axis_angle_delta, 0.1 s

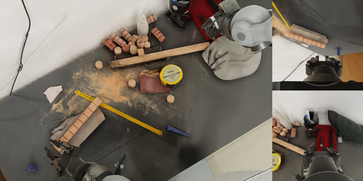R 490 -366 46, 42 -2 -91, 20 -97 12, 27. L 331 237 83, 72 44 -54, -63 74 -24, 29. Camera 148 42 1098, 22 -10 -97, -40 -92 0

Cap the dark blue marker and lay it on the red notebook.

right position: -2.2 1.2 1.9; rotation: -0.20 0.58 0.79 1.8; gripper: 2.7
left position: -1.2 1.9 -0.6; rotation: 0.73 0.53 0.42 5.8; gripper: 3.0
